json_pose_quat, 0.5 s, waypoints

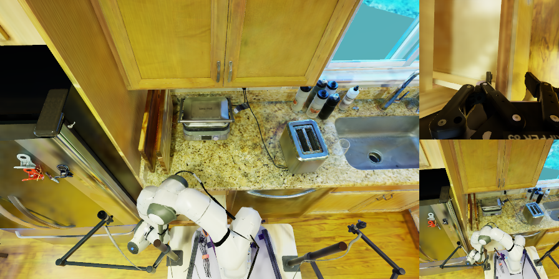R 409 -182 -236, -28 -51 -81, -6 86 -51, 51. Camera 126 175 1414, -1 -51 -86, -100 3 0
{"arm": {"position": [0.409, -0.182, -0.236], "rotation": [0.145, -0.008, -0.953, 0.268], "gripper": 0.051}}

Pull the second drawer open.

{"arm": {"position": [0.414, -0.135, -0.222], "rotation": [0.183, 0.031, -0.970, 0.159], "gripper": 0.050}}
